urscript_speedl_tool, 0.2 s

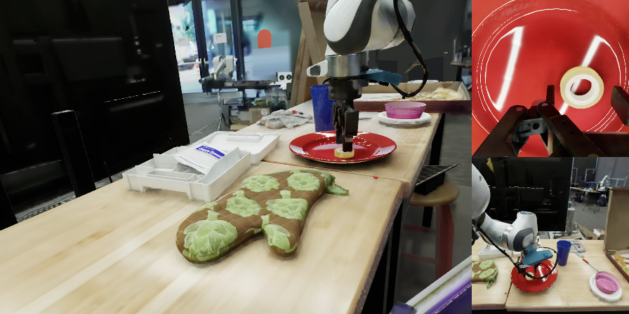R 246 238 713, 1 100 -1, -8 -1 -100, 62. Camera 270, -3 32 95, 100 9 0

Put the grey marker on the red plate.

speedl(in_tool([0.071, -0.102, -0.108, 0.01, 0.01, 0.01]), a=5)
rq_move(138)
